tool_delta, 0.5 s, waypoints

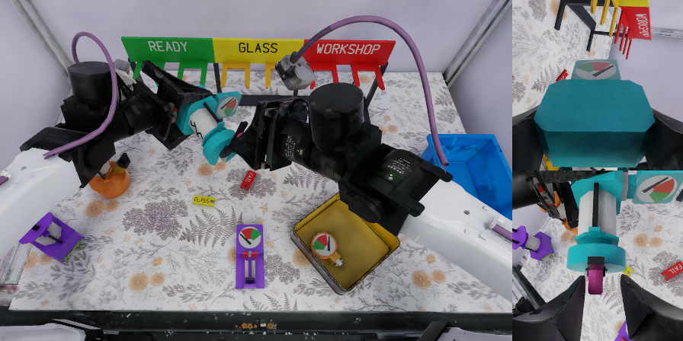R -15 423 300, -70 34 63, 70 45 55, 35. L -112 459 400, 56 40 73, 36 -91 22, 82. Camera 708, 0 87 50, 100 -1 0

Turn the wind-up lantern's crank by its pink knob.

R502496495500503502501 L501479500506501495459
